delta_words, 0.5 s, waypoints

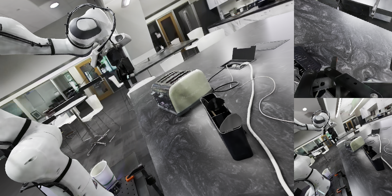R -139 123 623, 0 96 -29, -55 24 80, 87. Camera 416, -16 30 94, 88 48 0

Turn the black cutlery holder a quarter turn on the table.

R right 201 down 47 near 39 tipaway 11 ccw 33 tipleft 5
